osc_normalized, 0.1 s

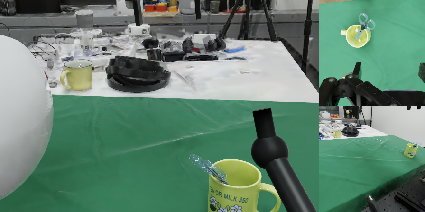R 386 -184 340, -10 -12 -99, 9 99 -13, 88. Camera -217 -205 464, 92 5 -40, 6 -100 0

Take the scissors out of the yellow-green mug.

[-0.015, -0.056, -0.064, 0.022, 0.062, -0.089, -0.99]
